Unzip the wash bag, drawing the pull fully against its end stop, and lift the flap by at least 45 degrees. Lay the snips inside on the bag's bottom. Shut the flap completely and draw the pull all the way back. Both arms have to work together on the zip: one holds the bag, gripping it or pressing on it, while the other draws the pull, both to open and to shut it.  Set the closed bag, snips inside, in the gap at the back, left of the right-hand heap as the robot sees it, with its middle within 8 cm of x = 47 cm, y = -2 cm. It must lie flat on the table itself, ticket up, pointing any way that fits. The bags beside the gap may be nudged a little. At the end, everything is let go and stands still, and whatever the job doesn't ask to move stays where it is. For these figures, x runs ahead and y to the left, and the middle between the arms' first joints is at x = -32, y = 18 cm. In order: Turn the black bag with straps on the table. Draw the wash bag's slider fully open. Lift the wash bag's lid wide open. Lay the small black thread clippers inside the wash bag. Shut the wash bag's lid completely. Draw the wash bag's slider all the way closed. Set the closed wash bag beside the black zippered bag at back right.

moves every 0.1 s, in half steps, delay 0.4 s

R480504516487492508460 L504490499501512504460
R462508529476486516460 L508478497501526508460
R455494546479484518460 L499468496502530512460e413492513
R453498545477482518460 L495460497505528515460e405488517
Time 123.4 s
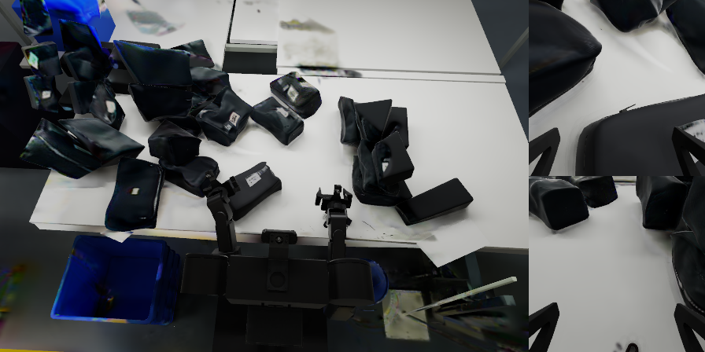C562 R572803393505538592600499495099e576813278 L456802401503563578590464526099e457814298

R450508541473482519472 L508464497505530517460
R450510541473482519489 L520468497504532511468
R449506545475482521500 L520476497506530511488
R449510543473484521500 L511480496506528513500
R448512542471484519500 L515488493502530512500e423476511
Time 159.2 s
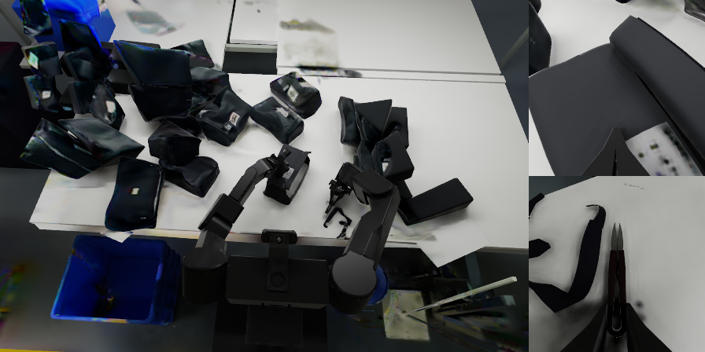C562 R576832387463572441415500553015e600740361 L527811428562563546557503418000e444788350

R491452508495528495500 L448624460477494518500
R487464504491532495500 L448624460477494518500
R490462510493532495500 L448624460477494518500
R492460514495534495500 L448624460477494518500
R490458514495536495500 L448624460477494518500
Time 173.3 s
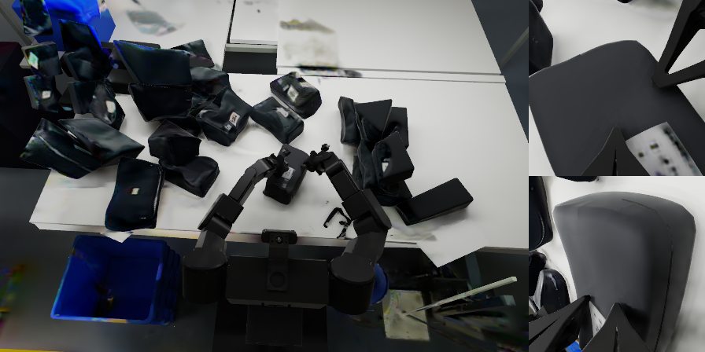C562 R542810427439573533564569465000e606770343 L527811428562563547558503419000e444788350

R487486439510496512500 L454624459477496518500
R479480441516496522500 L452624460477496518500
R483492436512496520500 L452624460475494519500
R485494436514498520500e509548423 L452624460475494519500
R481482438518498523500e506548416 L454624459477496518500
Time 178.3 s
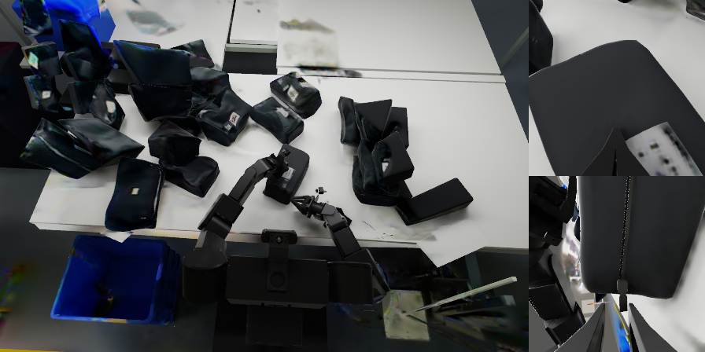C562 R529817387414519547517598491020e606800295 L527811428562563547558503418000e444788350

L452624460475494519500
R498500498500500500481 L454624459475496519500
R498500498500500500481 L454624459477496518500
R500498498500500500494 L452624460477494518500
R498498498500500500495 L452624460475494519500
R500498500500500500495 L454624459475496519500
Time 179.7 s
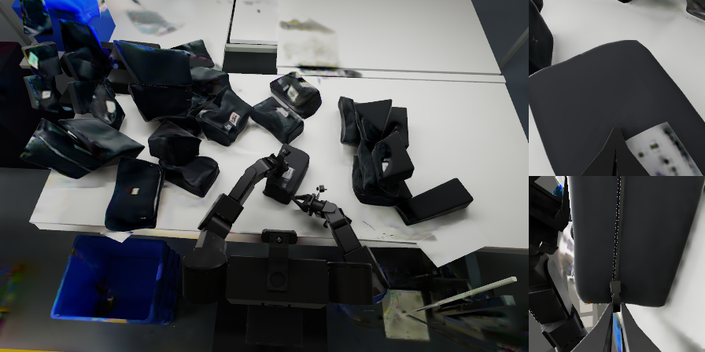C562 R531818391413521545519598491006e606799299 L526811428562563547558503419000e444788350

R532500567 L452624460475496519500
R532500569 L454624459477496518500
R532500569 L454624459477496518500
R532500567 L452624460475496519500
R532500567e475486555 L452624460475496519500
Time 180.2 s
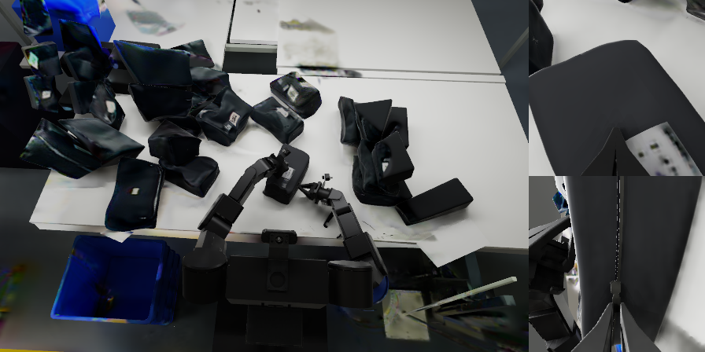C562 R539819405413522545520598491006e605796311 L526811428562563547558503419000e444788350

R530500566e475484553 L454624459477494518500
R527498560 L454624459477494518500
R520498545 L454624457477496518500
R511498527 L454624457475496519500
R513496518 L458624455475498519500
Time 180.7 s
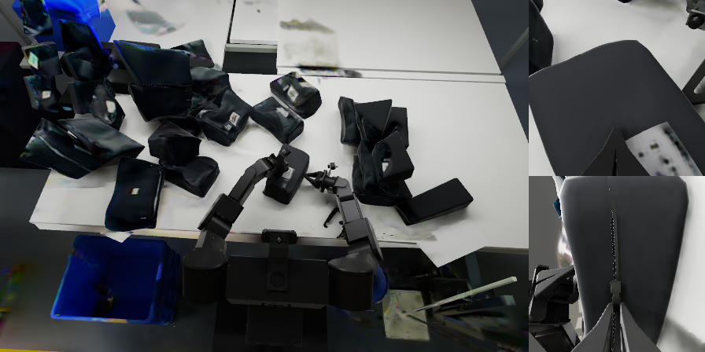C562 R547819420413521545520598491006e602792322 L526811428562563547558503419000e444788350

R515496514 L460624454475498519500
R515496514 L460624454475498519500
R509496503500504500515 L460624454475498519500
R503496495500504500515 L460624454475498519500
R503496491500504500512 L460624454475498519500
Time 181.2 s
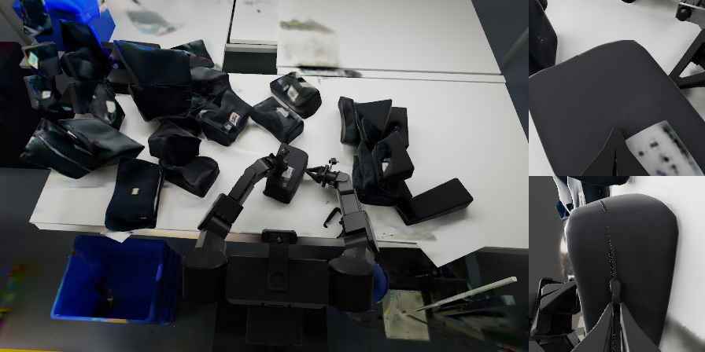C562 R548819425413520544518598491006e599790328 L526811429561563548559504419000e443788349

R512498486 L460624454475498519500
R521504482 L460624454475498519500
R528506487 L461624454475498519500
R534506488 L460624454475498519500
R536506486 L460624454475498519500
R534506484 L460624454475498519500
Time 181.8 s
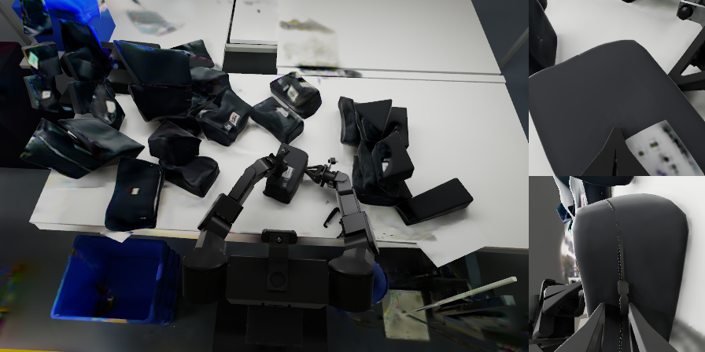C562 R546818425413520546518598491020e600790328 L526811429561563548559504419000e443788349

R528506487 L460624454475498519500
R523506490 L460624454475498519500
R519506493 L460624454475498519500
R519506493 L460624454475498519500
R519506493 L460624454475498519500
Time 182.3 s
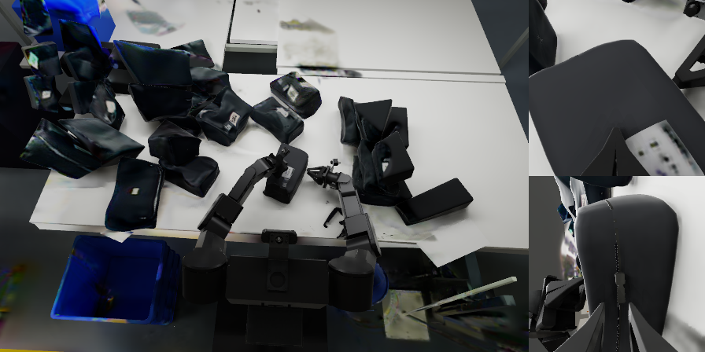C562 R550818424414520546518598491020e601791326 L526811429561563548559504419000e443788349

R519506493 L460624454475498519500
R515506493 L460624454475498519500
R508502497 L460624454475498519500
L460624454475498519500
L460624454475498519500
L460624454475498519500
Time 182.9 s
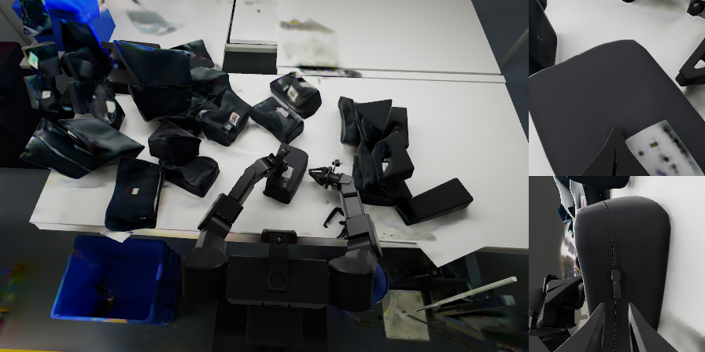C562 R552818423414521547518598491020e602791325 L526811429561563548559504419000e443788350

L461624454475498519500
R500492498507504491480 L471596462475498519500
R497482496515510479480 L481570471475498519500
R492482491515506481494 L486562476478498516500
R486480488515504483500 L497536484484498511500
R484484493516508477500 L507510495485498509500
R485484486513504481500 L508502499489500506500
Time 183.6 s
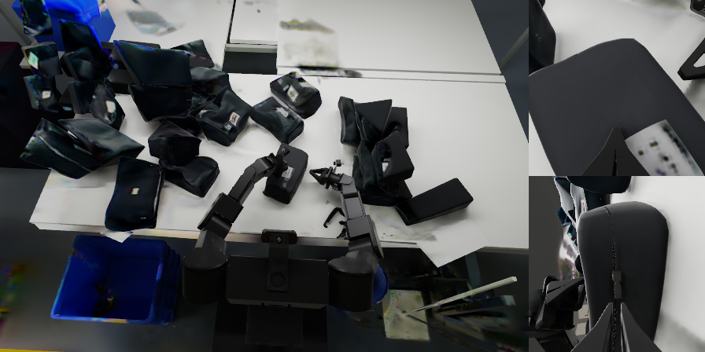C562 R553817423417522550522597493003e603791323 L525811429560566546559503419000e444788350

R486480488515504479500 L508506499494500503500
R486478492520510472500 L506506497
R478472488521510472500 L507488495
R473474486521508472500 L506468497
R470476489524508474500 L508448497
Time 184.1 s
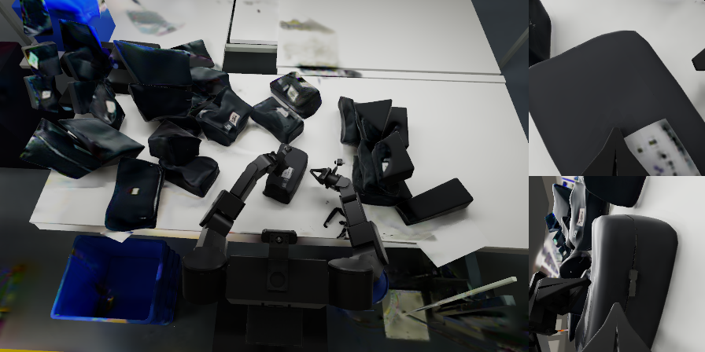C562 R552813422426529561538592502000e607792317 L525811429555573541559501419000e445786352

R470480491522508474500 L510434500
R466490490512504474500 L486430492507500495500
R462490492505500473500e486504513 L460440481505500495500
R465484498506498477500e485502517 L449460474505500495500
R462482503507500481500 L432484473502498500540
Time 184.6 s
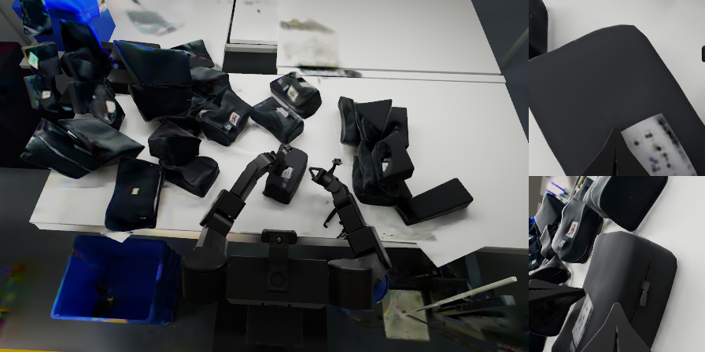C562 R550807421444534575562578512000e608792314 L524809427552576538560499420000e445786352

R450484505506500477500 L435488463500500500540
R446476507507496481500 L442478468504500497540
R446476507507496481500 L438474468504500497540
R453484510506500475500 L433478465502500500540
R446486507504498479500 L436480469504498499540
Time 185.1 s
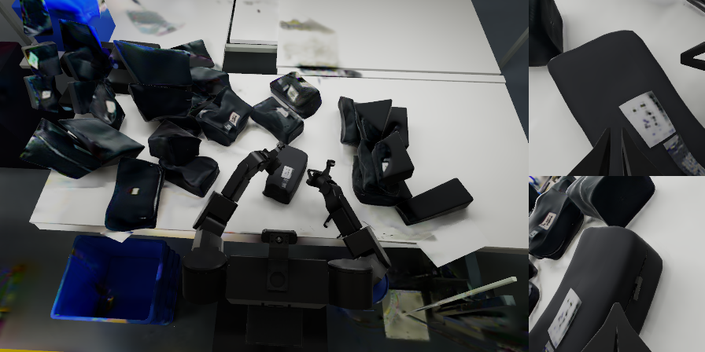C562 R548809420458544579581558510000e607792316 L515799423553575539560499420020e438787349

R443482508506496479500 L435480467504498499525
R449484509506498477500 L437480462502500498511e427486468
R449484509506498479500 L437480466e424478471
R447484509506498479500 L431484467505500505500
R448490507504498475500 L442484459
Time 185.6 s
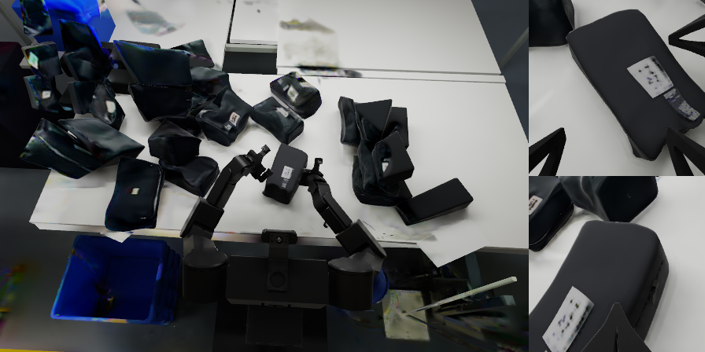C562 R541808420470551581592539509000e603791324 L500794416554574539560499420093e425788342

R451490509504498477500 L442484461
R449492513505500473500 L460488479e450474480
R449496513506502464500 L488492490e467472498
R455516508502498479500 L500500490
R472536501501496494500 L506486497
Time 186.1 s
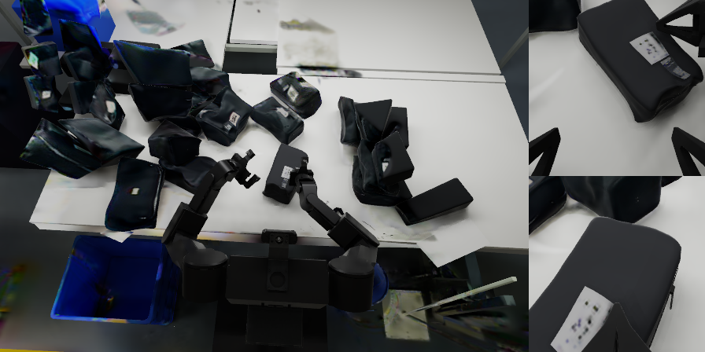C562 R533807421483554582598518509000e597788333 L485790408555574540560499420098e411784335

R499556494e483530474 L502484500
R500570488e482536467 L502486500e485480507
R529550483 L500490498e483476507
R558544474491502497500 L494496499
R556542472491502497500
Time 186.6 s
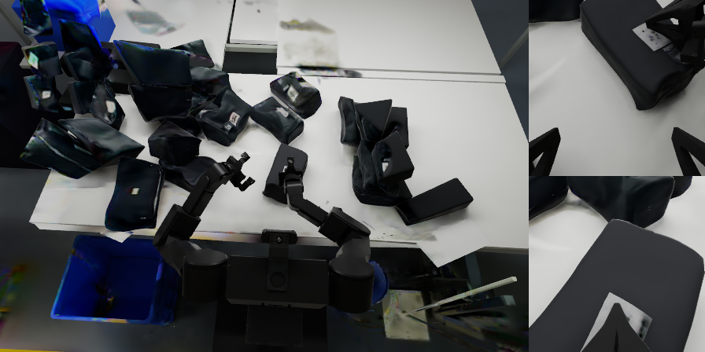C562 R526808422492553585600500509000e590786340 L482791406554574540560499420098e405781333

R569542478491504495500
R570542482489504496500
R589542488491506493500 Le489484506
R597542499491504493500 Le487482506
R583544500491504493500 L494500501
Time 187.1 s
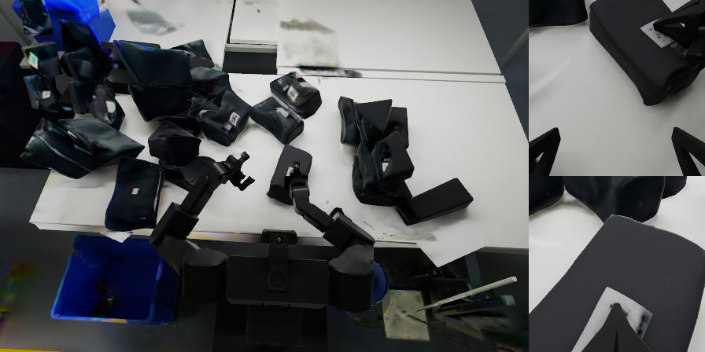C562 R532810420490549586599502510000e595789333 L481789406554574541560500420098e403779334

R580542514491508493500
R574544528491506495500
R568542531491506493500
R576542541490510492500
R574542552491508493500e500490512
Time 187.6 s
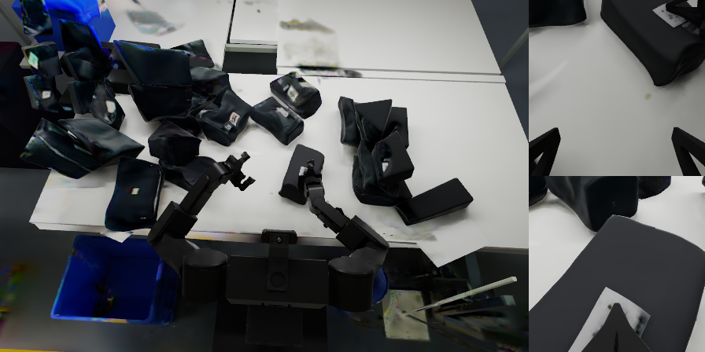C562 R546810421489549586599502511000e605786329 L482790406554574540560500420098e401777334

R564542542488510492500e496496511 Le491486506
R557544545489512494500 Le491486506
R538544554491504495500
R533542539489506498500
R534542541489508496500
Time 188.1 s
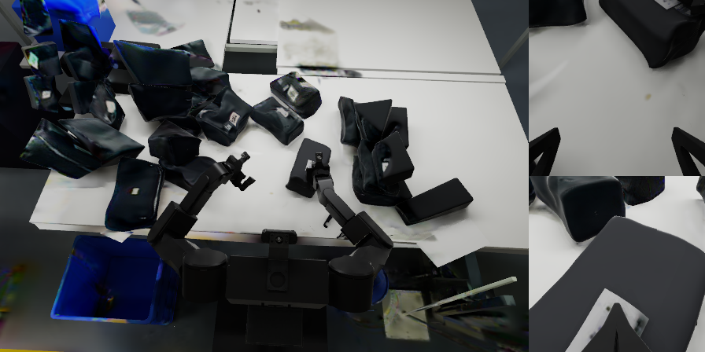C562 R557810431489549586599502512000e608782330 L482790406554574540560500420098e401777334

R525542550491504497500
R527542550489506498500
R525542550489506498500
R524542559491504497500
R521542539489506496500
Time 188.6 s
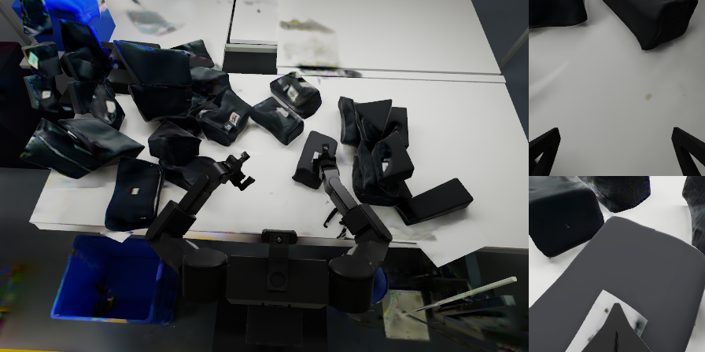C562 R564810444490549586599501511000e606778336 L482789406554574541560500420098e400775335

R521542537489506496500
R515542550491502497500
R515542542489506496500
R514542536489506496500 Le494490503
R513542540491502497500 Le494490503
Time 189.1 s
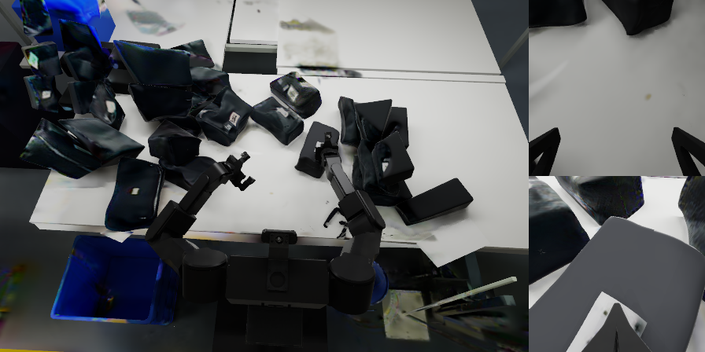C562 R568810458491549586599501510000e600772346 L482790406554574540560500420098e400775335

R512542524489506496500 L496498501
R510542500489506496500 L498496500
R502516486491500497500
R503490485491502495500
R497462480
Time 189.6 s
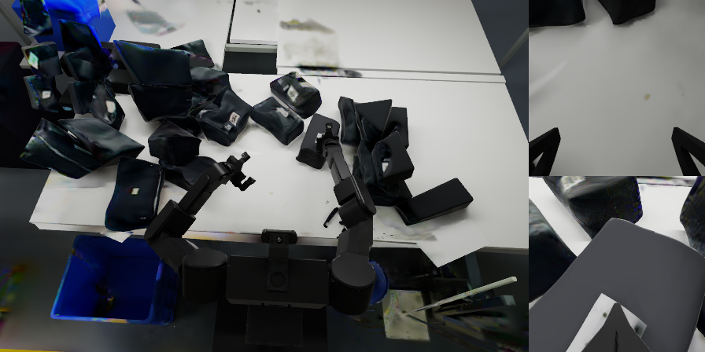C562 R570810471491549587600501510000e592764356 L482790406554574540559500420098e400774335

R495438481
R488444492504496499500e524510484
R482450477504496501540e524520474
R485462452501498504540
R483464448504494499540
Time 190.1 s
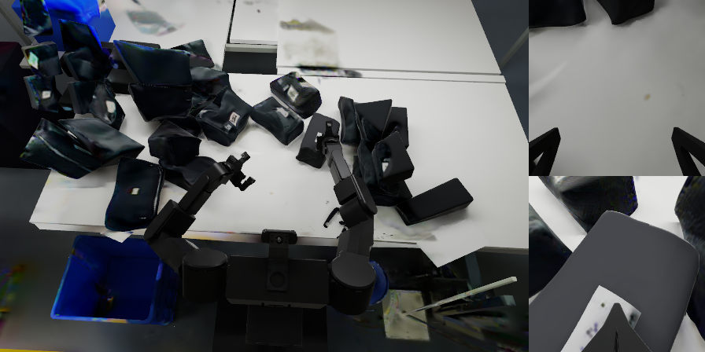C562 R571807468495555583600500507000e593764355 L482789406554574540560500420098e399774335

R496454452504498499540
R486444454504496499540
R480446457506494499540
R487468474506496499525
R492478479504498499511
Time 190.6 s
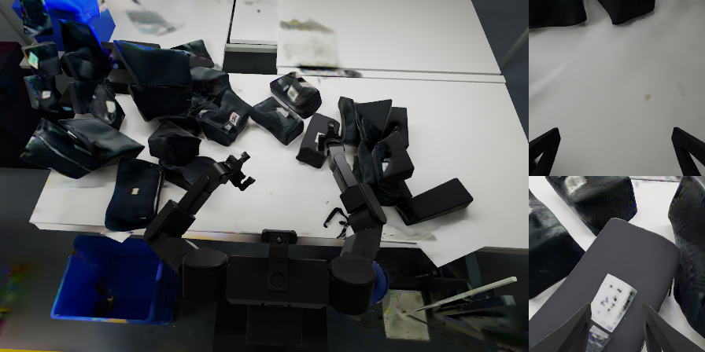C562 R570798459494556583600501507051e602768348 L482789406554574540560500420098e399774335

R496480476
R498478476
R499480482
R498484486
R498488488
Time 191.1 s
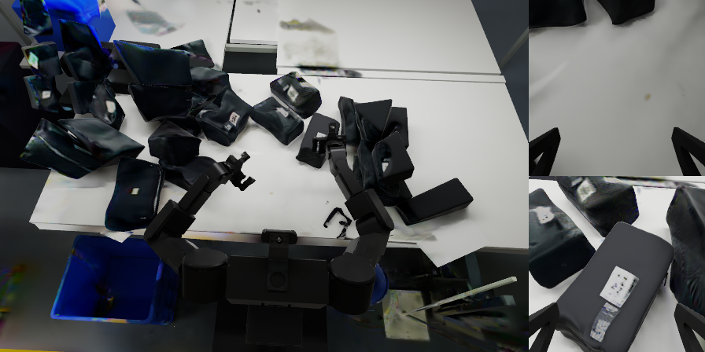C562 R568789450492555583600501508099e608769343 L482789406554574540560500420098e399774335

R500488488
R502490487
R502490489
R499492492
R500496498
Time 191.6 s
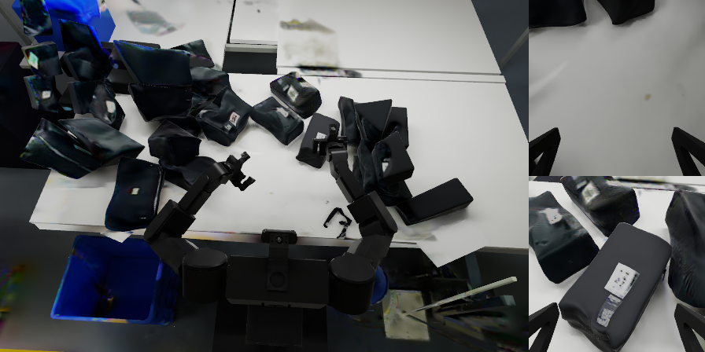C562 R567785446492554584600501509100e610770341 L482789406554574540560500420099e399774335

hold
hold
hold
hold
hold
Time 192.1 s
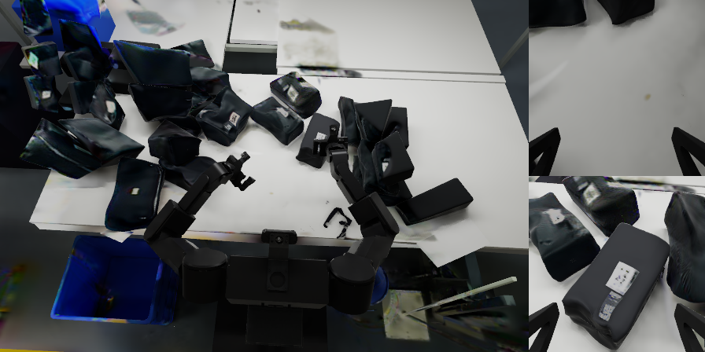C562 R567784444492554584600501509100e611770340 L482789406554574540560500420099e399774335

hold
hold
hold
hold
hold
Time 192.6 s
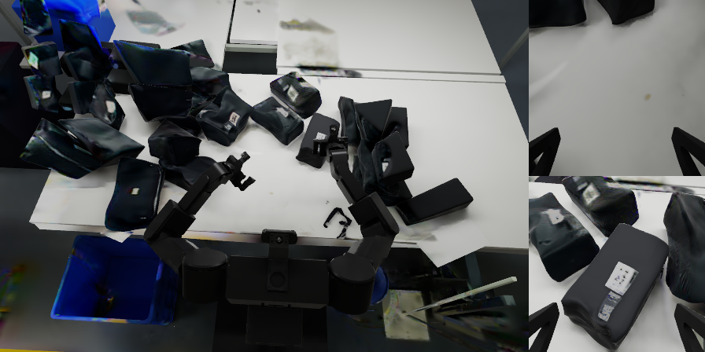C562 R568784444492554584600501509100e611770340 L482789406554574540560500420099e399774335

hold
hold
hold
hold
hold
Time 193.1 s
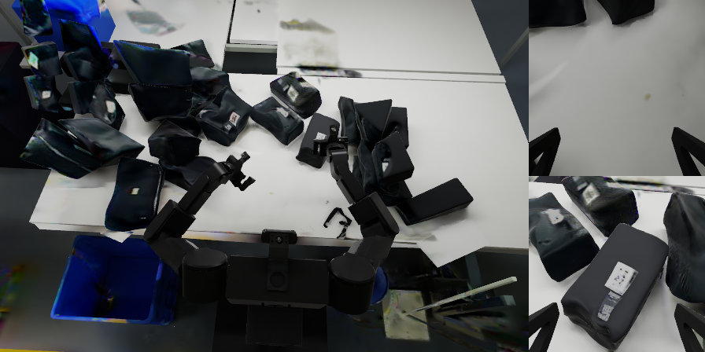C562 R568784444492554584600500509100e611770340 L482789406554574540560500420099e399774335

done
